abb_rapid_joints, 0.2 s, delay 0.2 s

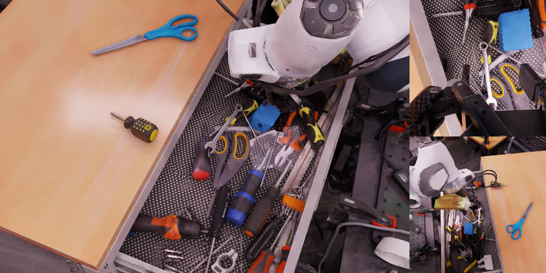R joints -17 -8 25 -159 -51 158 -13, 420 25 24, 29 -32 -90, -87 31 -38, 51. Camera 313 591 713, 19 -53 -83, -94 -34 0
MoveAbsJ [-16.7,-8.4,24.6,-158.9,-51.4,157.5,-12.7], vmax, fine, tool0;
g_MoveTo 50.9;

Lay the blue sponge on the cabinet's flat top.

MoveAbsJ [-19.0,-6.8,28.6,-161.4,-64.5,156.6,-0.1], vmax, fine, tool0;
g_MoveTo 50.4;
